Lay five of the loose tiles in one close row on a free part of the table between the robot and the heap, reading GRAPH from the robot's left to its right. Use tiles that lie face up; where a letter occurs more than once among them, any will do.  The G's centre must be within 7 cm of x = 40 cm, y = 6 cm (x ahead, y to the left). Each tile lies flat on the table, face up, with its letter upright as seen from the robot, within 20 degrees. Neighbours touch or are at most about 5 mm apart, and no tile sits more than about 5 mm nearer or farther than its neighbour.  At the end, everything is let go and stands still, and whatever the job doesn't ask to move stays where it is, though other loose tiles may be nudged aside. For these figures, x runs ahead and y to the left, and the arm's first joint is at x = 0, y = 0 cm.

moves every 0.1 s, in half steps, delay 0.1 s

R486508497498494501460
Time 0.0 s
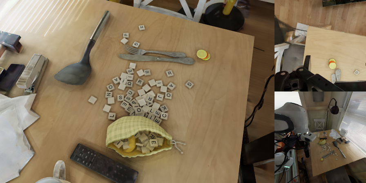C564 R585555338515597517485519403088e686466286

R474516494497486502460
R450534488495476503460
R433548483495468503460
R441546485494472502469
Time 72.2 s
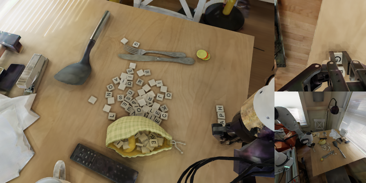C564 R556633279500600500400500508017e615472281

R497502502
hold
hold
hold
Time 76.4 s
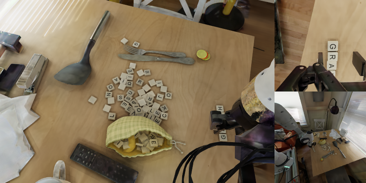C564 R554625285500600500400500505057e622468285

R513410547500502500526
R514418549500504500516
R514428551502504499507
R511444544
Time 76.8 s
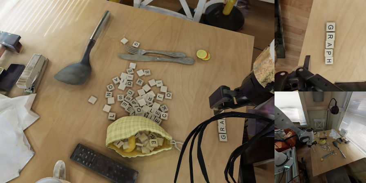C564 R555612292500600499400500505088e635463292

R508458536
R505474521
R504488512
R501496509
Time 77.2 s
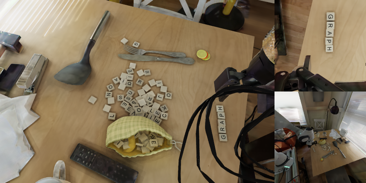C564 R556606296500600499400500505088e642461295

R500500507
R500500507
R498500508
R497500507
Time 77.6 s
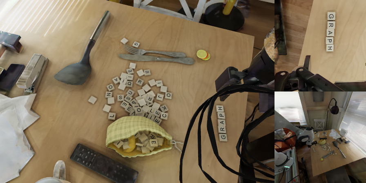C564 R557606296500600499400500505088e643461295

R498500504
R497500502
R496500501
R496498501
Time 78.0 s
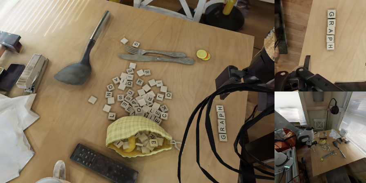C564 R557606297500600500400500507088e643461296

R496498498
R496498498
R496500498
hold
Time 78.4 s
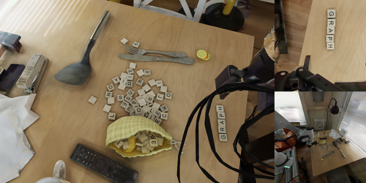C564 R557606297500600500400500507088e643461296

hold
hold
hold
hold
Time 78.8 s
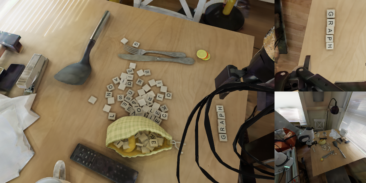C564 R556606297500600500400500507088e643461296

hold
hold
hold
hold
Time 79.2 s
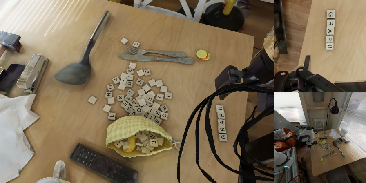C564 R556606297500600500400500506088e643461296

done
